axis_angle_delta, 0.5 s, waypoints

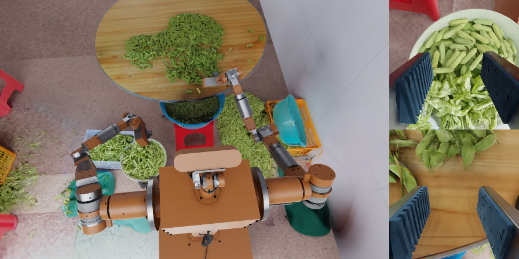R 690 -139 42, 57 1 -82, 3 -100 1, 40. L 501 297 -236, -7 -20 -98, -99 -14 10, 40. Camera -146 36 1105, 46 -3 -89, -9 -100 -2

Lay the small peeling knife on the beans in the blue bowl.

right position: 3.3 -9.2 -0.1; rotation: 0.02 0.13 -0.99 23.6; gripper: 4.0
left position: 0.3 -0.2 0.1; rotation: -0.63 0.40 0.67 0.3; gripper: 4.1
